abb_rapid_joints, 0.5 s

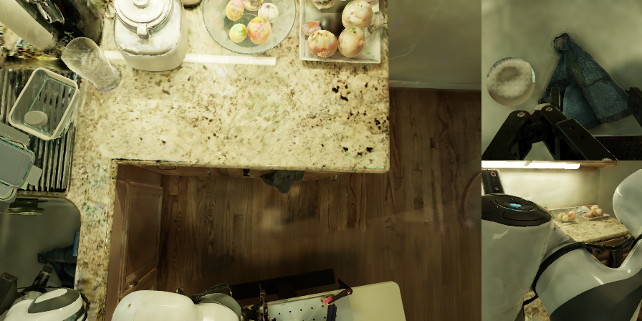R joints 39 72 52 -59 -72 133 -139, 361 798 -16, 25 36 -90, 81 -59 -1, 68. Camera 511 139 1044, 11 -3 -99, -16 -99 1
MoveAbsJ [38.7,71.7,52.2,-59.3,-71.6,132.8,-139.0], vmax, fine, tool0;
g_MoveTo 68.1;

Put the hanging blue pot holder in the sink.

MoveAbsJ [33.6,63.7,53.4,-68.1,-72.5,134.1,-135.9], vmax, fine, tool0;
g_MoveTo 87.4;
